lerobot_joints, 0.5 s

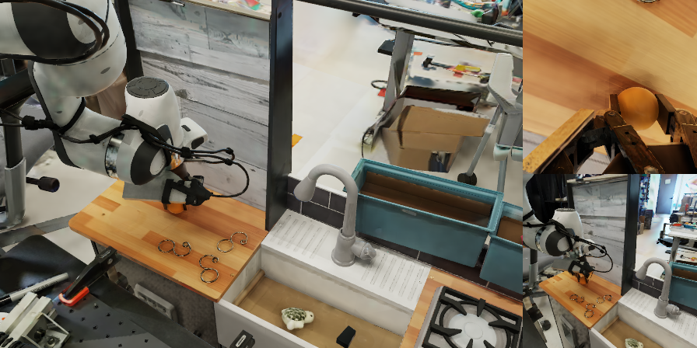R joints 22 59 2 -102 7 174 -18, 593 265 136, 16 12 -98, -56 83 1, 39. Camera 80 -349 882, 61 45 -65, 60 -80 0
{"j1.pos": 21.8, "j2.pos": 59.4, "j3.pos": 2.1, "j4.pos": -102.4, "j5.pos": 6.9, "j6.pos": 173.7, "j7.pos": -17.9, "grip.pos": 44}

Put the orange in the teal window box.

{"j1.pos": 21.5, "j2.pos": 59.3, "j3.pos": 2.3, "j4.pos": -102.5, "j5.pos": 6.5, "j6.pos": 173.8, "j7.pos": -18.4, "grip.pos": 0}
